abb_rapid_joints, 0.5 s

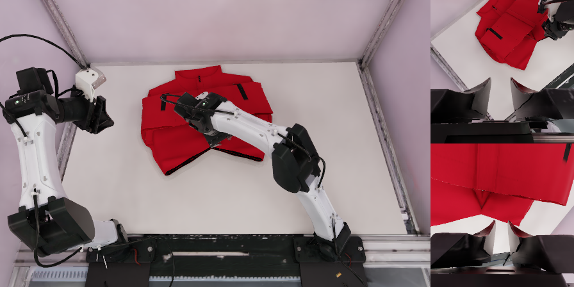R joints 51 128 116 -68 28 23, 329 0 109, 46 -16 -87, 36 -87 35, 24. L joints 20 78 84 -67 40 47, 305 326 272, 59 -48 -65, -62 -78 2, 42. Camera -170 -1 954, 49 3 -87, 0 -100 -3
T_ROB_R: MoveAbsJ [51.1,127.9,116.1,-68.1,27.8,22.8], vmax, fine, tool0;
T_ROB_R: g_MoveTo 24.3;
T_ROB_L: MoveAbsJ [20.0,78.1,84.4,-66.6,40.3,47.4], vmax, fine, tool0;
T_ROB_L: g_MoveTo 42.3;

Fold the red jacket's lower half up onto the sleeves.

T_ROB_R: MoveAbsJ [56.1,117.8,95.2,-41.7,41.9,-2.7], vmax, fine, tool0;
T_ROB_R: g_MoveTo 40.3;
T_ROB_L: g_MoveTo 41.6;
